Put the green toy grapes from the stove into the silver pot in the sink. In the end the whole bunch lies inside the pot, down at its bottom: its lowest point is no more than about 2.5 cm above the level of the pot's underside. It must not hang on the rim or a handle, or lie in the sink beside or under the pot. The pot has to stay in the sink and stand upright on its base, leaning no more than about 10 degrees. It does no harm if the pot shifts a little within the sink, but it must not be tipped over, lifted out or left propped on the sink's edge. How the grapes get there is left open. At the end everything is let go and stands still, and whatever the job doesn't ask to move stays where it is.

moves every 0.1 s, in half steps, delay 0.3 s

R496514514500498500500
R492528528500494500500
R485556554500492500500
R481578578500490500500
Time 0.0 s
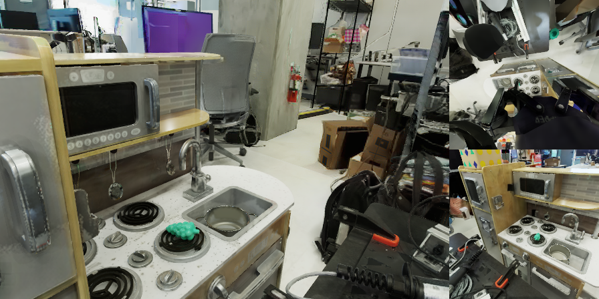C521 R519485318493599510429502430088e635412266

R476604603500488497500
R471622619500486497500
R466632626500484497500
R463636626500484497500
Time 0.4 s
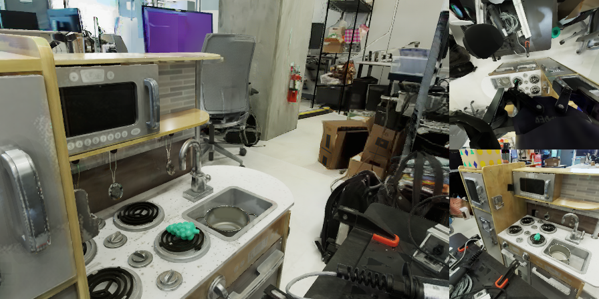C521 R517492324492599509431501428088e630410270

R462636624499484496500
R460636621497482497500
R455634622499482498500
R449632624499482498500
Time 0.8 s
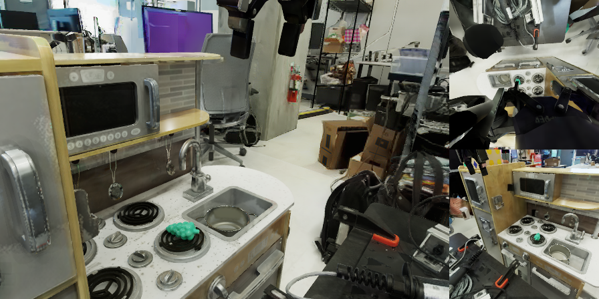C521 R513511341492599509435502424088e616405280

R446634624500482497500
R444636624500482497500
R442640622500482497500
R442644622499482498500
